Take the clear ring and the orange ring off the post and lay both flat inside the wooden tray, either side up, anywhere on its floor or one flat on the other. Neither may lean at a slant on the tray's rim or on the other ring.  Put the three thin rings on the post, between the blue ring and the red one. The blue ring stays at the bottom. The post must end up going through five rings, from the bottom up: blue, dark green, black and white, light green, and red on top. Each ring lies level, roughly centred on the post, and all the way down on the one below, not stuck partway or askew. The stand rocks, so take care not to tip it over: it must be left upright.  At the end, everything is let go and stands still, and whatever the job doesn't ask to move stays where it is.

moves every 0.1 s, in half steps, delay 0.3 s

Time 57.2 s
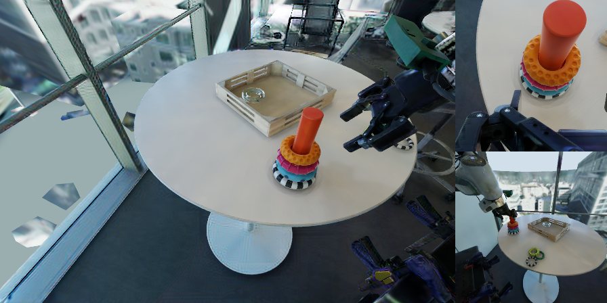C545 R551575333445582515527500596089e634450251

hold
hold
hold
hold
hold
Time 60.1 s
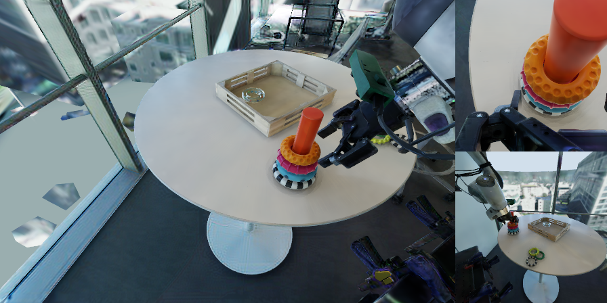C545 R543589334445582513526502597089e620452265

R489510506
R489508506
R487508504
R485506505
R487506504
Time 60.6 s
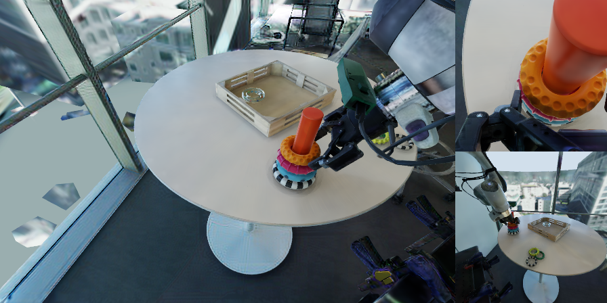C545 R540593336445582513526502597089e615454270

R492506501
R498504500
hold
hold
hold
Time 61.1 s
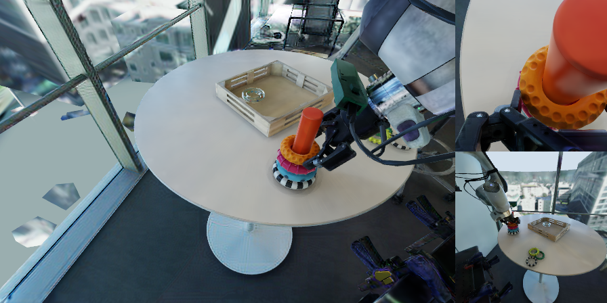C545 R537593337445582513526502597089e613455271

hold
R500500498502500500478
R500500500500500500478
R500500500500500500480
R500502500500500500483
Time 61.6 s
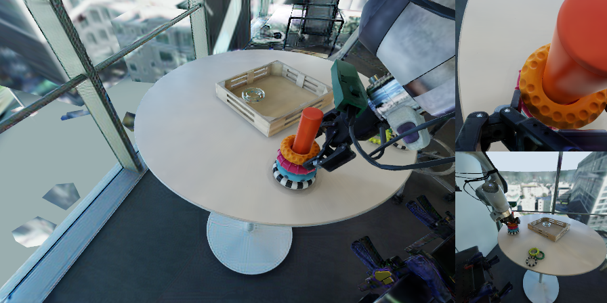C545 R538594337445582515526500597088e613455271

R500502500500500500483
R500502500500500500483
R504486497
R505468495
R507444495
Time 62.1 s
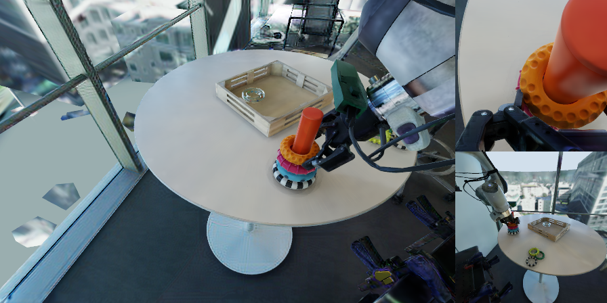C545 R537594337445582515526499597083e613455271

R509420492
R512398488
R515386481
R520382476
R524382472
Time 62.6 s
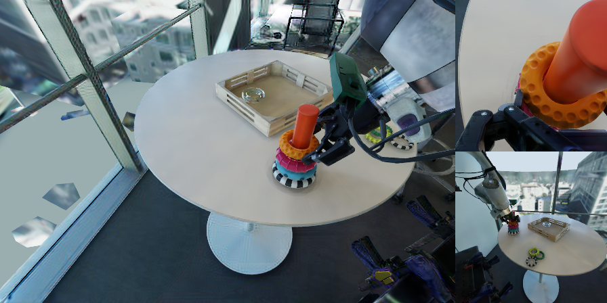C545 R537589338446583515525499597083e615454269

R525388469494502503490
R525392469492502503490
R526396475492502501490
R527400481494502501490
R530432521494496499490
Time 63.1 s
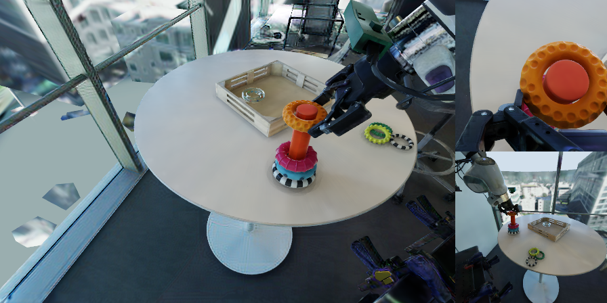C545 R536569339445582517526497597083e627450257

R530466560493492497490
R530506607493488497490
R524534644493484497490
R518554669493480495490
R512566681493478495490
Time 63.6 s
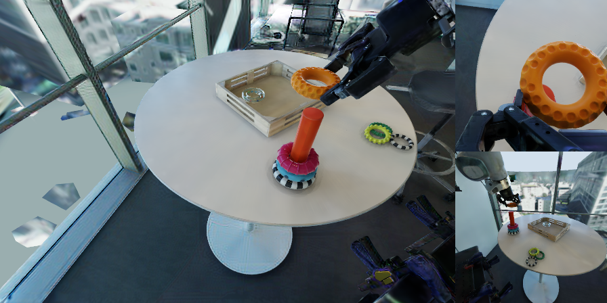C545 R538554343443581517524497597083e634450251

R504570684493478495490
R502568684493476495490
R502568682493476497490
R503568680495476497490
R505578676495476497490
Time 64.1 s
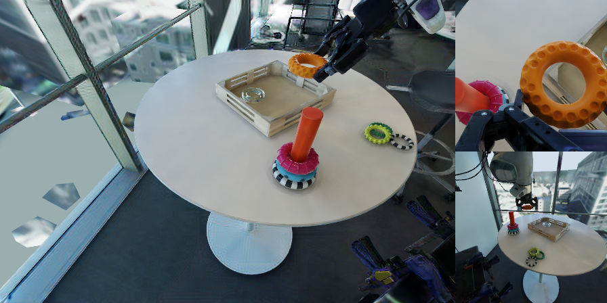C545 R542561372442581511515498599083e624454272

R506588671495476497490
R506606659495476495490
R507620653495476495490
R506630623495478495490
R504632597495482495490
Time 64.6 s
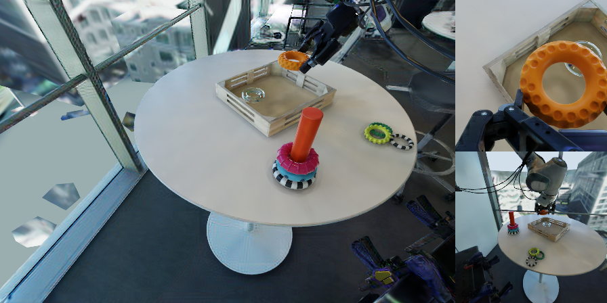C545 R543573403441581503503498600083e614469298

R504624560495488497490
R502612534495492497490
R500586514495494497490
R499564506496494499490
R501542506
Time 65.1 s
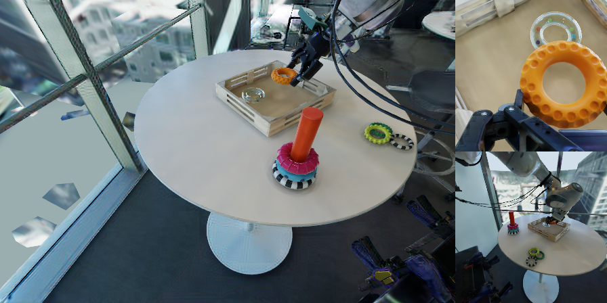C545 R544596422442581498495498600083e609492318

R503528504
R507522503
R506518501
R506512501
R506508499
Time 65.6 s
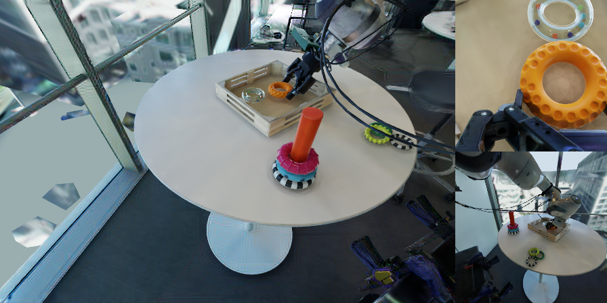C545 R543608424442582496492500600083e608501323

R506504499500500498514
R506500499500500498506
R516498499498500498506
R528496497498500498505
R526496498
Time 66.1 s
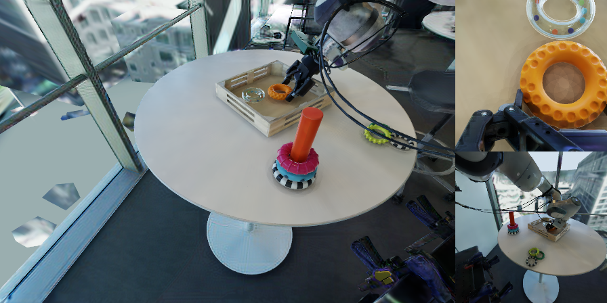C545 R543610424442582496492499600084e608503323

R521496494
R514496489
R508496487
R506496487
R508496487
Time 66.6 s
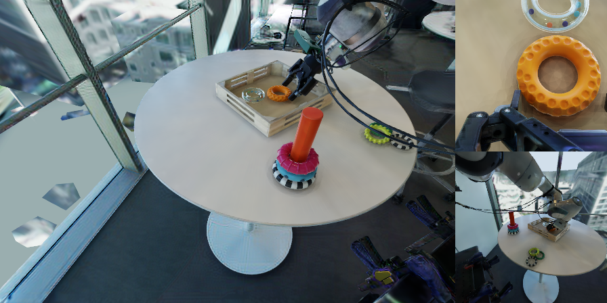C545 R545610426442582497493499600089e609503324

R508496487
R508496487
R508496487
R508496489
R507494491
R505496495
R502498498
hold
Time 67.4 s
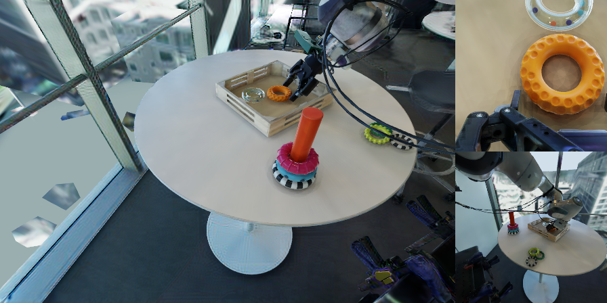C545 R546610424442582496492500600089e609502323

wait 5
R503476504
R509452505
R510404496
R510364486
R513368433497500496500
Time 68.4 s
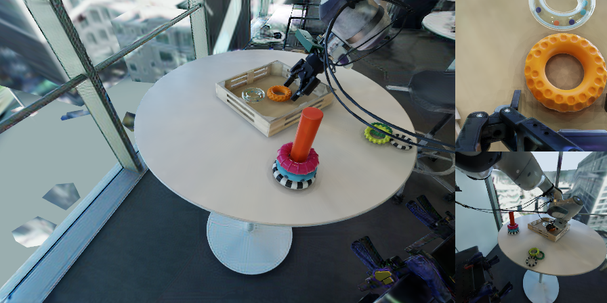C545 R546608424443582495492500600089e610500322

R515388382499502492500
R517426333498502490500
R519454306500502488500
R521468296502504486500
R527470295504504487500
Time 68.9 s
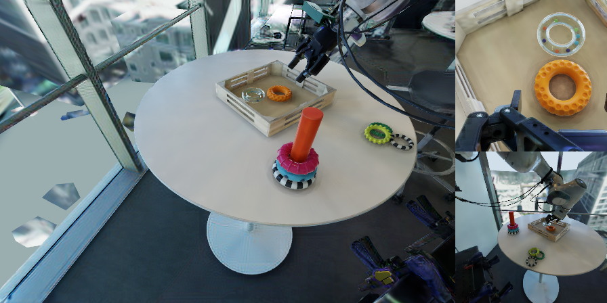C545 R546588418442582495491500600089e612486315

R529468298504504489500
R530462304505506491500
R527458311505506491500
R524456314505508493500
R521454320507508493500
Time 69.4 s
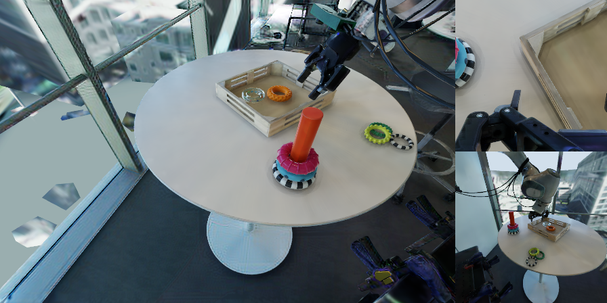C545 R547583383449586492489502599089e615465293

R522454324507508493500
R519458357507508493500
R518462388507506495500
R514470439506506499500
R509478478506508501500
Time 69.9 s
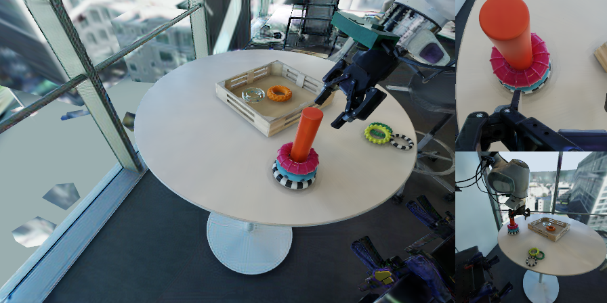C545 R549578348454588492489503599089e624453270

R505484505504508501500
R499488516504508501500
R493490519504506501500
R493490519504506501500
R492490515
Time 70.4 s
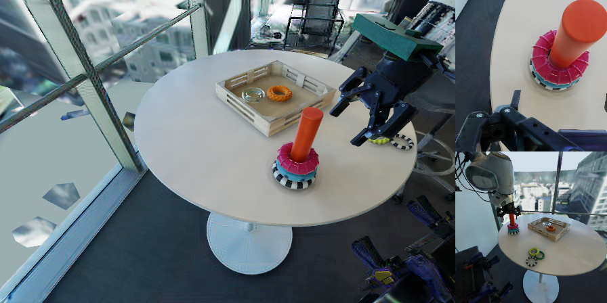C545 R552575335455589494489502599089e631450257

R492492511
R491492508
R493494505
R497496505
hold
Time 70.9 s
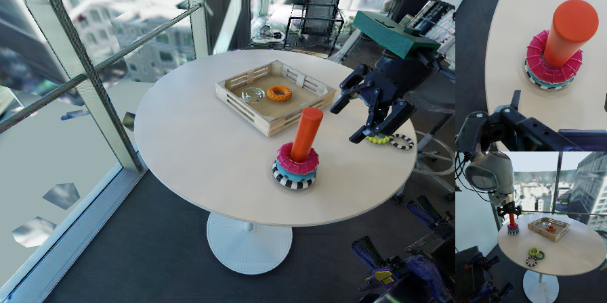C545 R551575337455589496492500600089e631450257

hold
hold
hold
hold
hold
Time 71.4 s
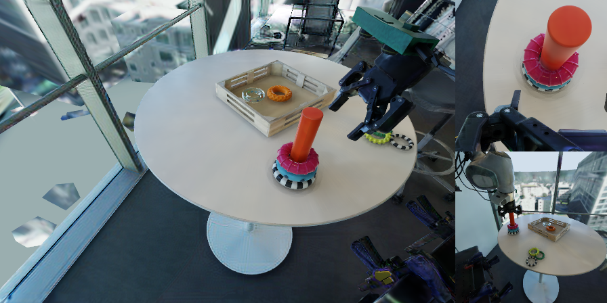C545 R551574337455589497492500600089e631450258

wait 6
R496528499
R492552499
R486580500
R481598507
R484586511
R482582513
R480570515
R480562515
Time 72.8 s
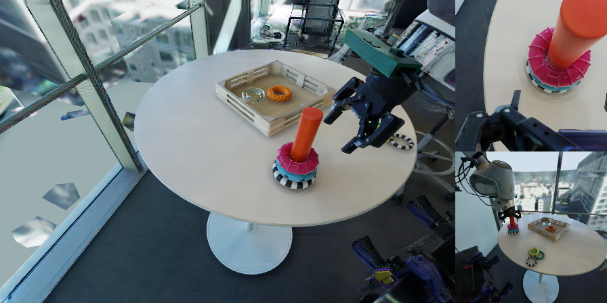C545 R550583335455589495492502600089e627451263

R482552513
R480542511
R478534512
R477528510
R479522510
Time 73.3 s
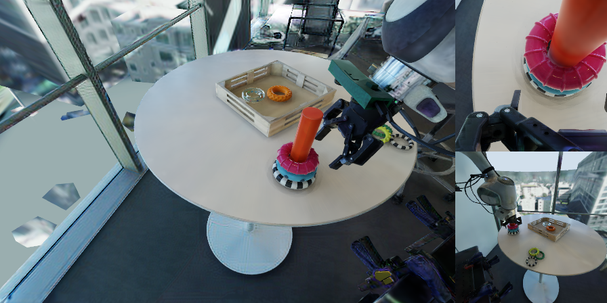C545 R548595336455589494491502600089e618454271

R479518508
R479514506
R477512506
R479510506
R485508507
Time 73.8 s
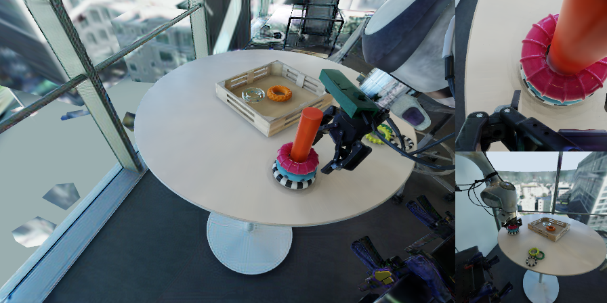C545 R545599336455589494491502600089e614456275

R491506506
R495504507
R497504507
R497504505
R498502502
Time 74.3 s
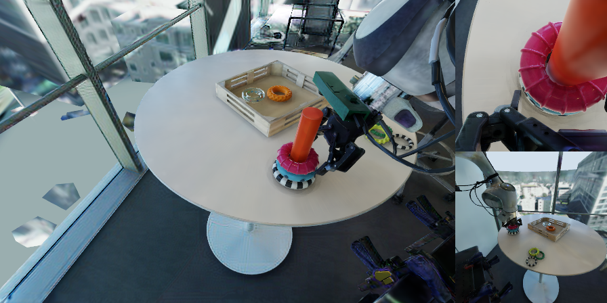C545 R542600336455589494491502600089e613457276

hold
hold
hold
hold
R496500499
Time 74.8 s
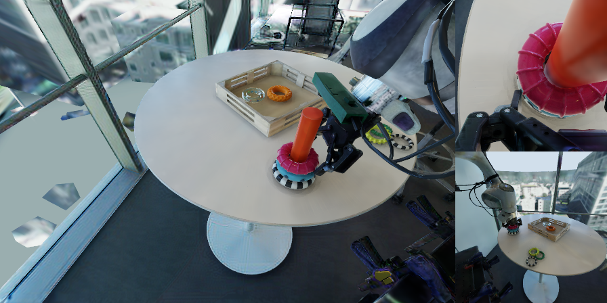C545 R542601337455589496492500600089e612457276

R489500498
R488500498
R489500498
R494500499
hold
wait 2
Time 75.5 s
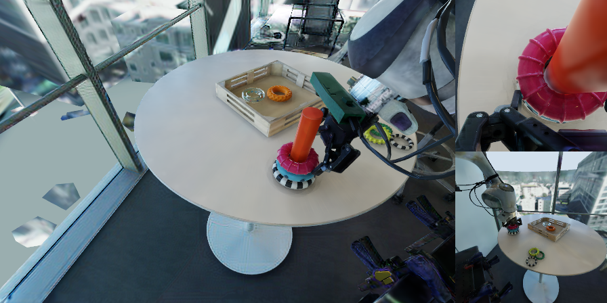C545 R540600337455589496491500600089e612457276

R500502500498502500488
R500502500498502500488
R500502500498502500490
R500502498498500498490
R500502498498500498490
hold
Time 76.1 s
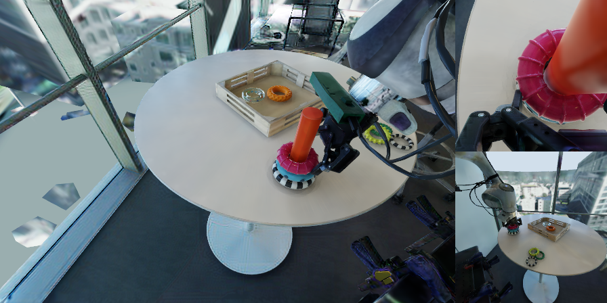C545 R540600337454589497492500600087e612457276

hold
hold
hold
hold
hold
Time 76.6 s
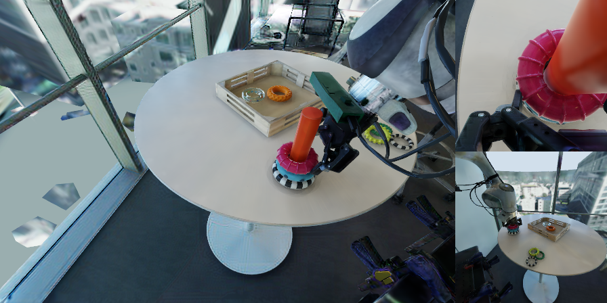C545 R540600337454589497492500600087e612457276

hold
hold
R505486495
R509470492
R511446490
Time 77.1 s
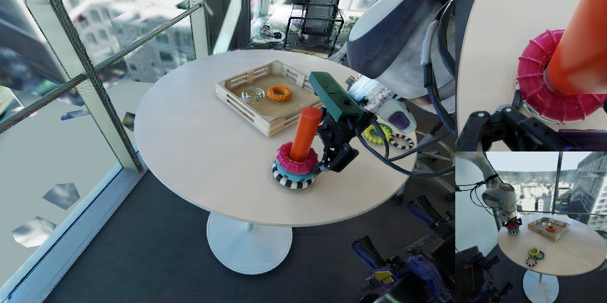C545 R540600337455589496492500600087e612457276

R512422488
R512396488
R514378486503502506490
R515370483503502506490
R517368481503502506490
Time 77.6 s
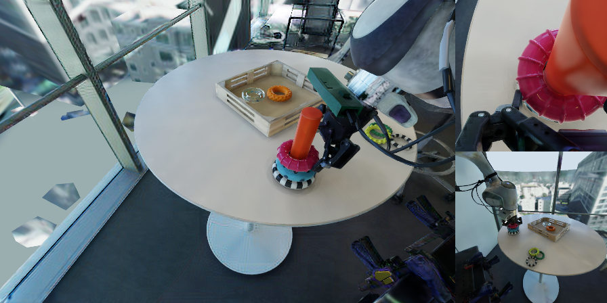C545 R540597337457590494491502600087e614456275

R519372479
R521374480
R521378482
R522380484
R524382488
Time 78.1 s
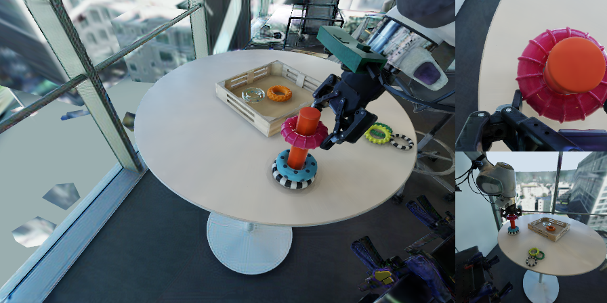C545 R540578337456590495491502600087e624452264

R527382490
R559398502
R594414515
R617478523
R626536524
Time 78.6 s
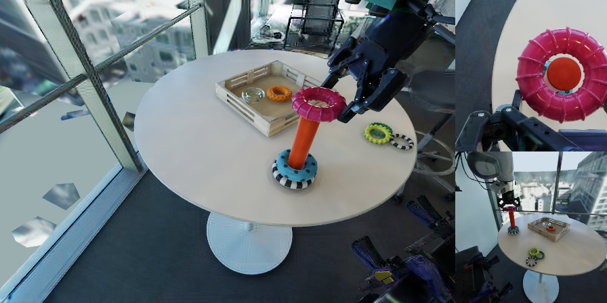C545 R542560336456590495491502600087e633450254

R609598512
R588638506505496503490
R566656509507498505490
R557666515507498503490
R545660517507498503490
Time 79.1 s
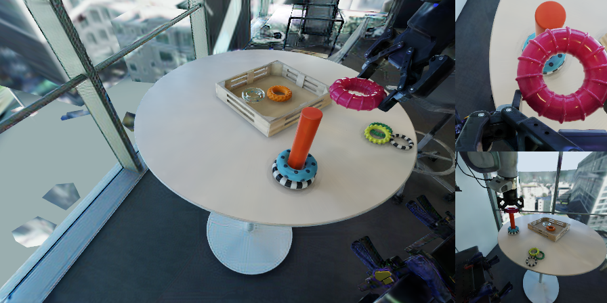C545 R562563341456590494493503600087e638450252

R535650518507498503490
R521630517506498501490
R509612519508498501490
R500586522508498501490
R494566523509498503490
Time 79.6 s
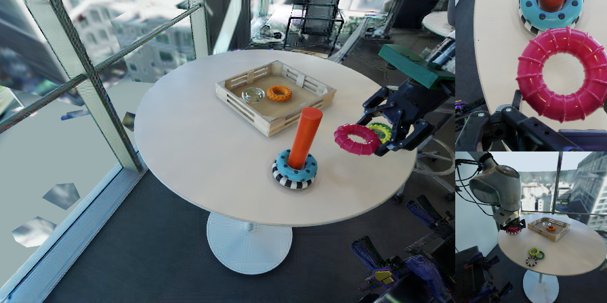C545 R573592341455589493493504600087e629451267

R493546521511500502490
R493532519511500502490
R492522515510500500490
R494516513510500500490
R494506513510500500490
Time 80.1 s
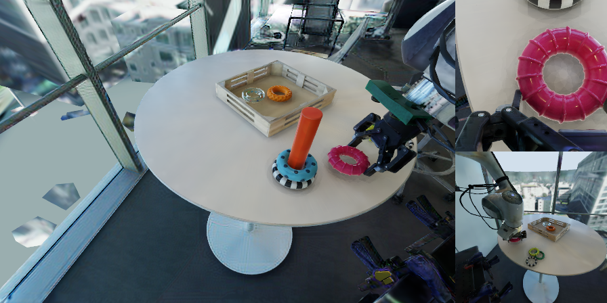C545 R574609341455589492492505600087e619457280

R496500513508500501490
R496494513508500501514
R496490511509500503500
R508488511509500503500
R518486509509500503500
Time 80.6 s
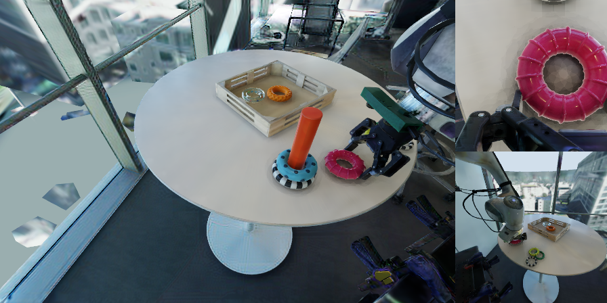C545 R574612342456589492492504600087e616459283

R518486509508500501500
R517486507506502501500
R513488504506502501500
R511488502506500501500
R511486502506500501500
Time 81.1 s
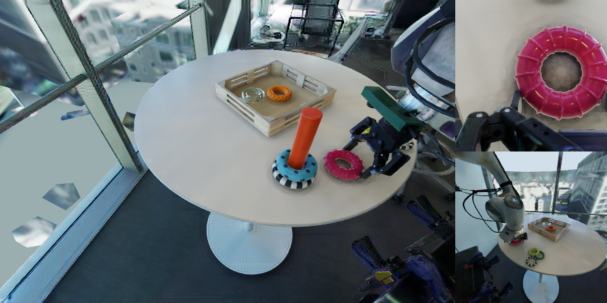C545 R574612343455589493491503600089e616459284

R511486502
R508486501
R506488497
R503490495
R501492496
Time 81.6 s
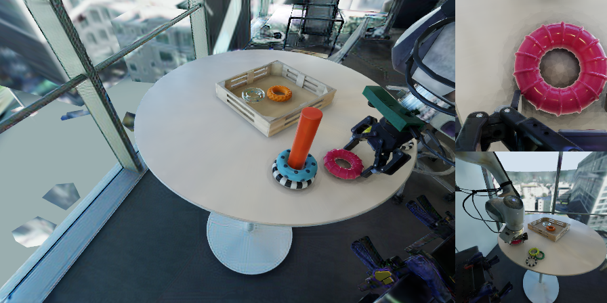C545 R575612344456590495491502600089e616458283

R500496498
hold
hold
R500504500
R500504500
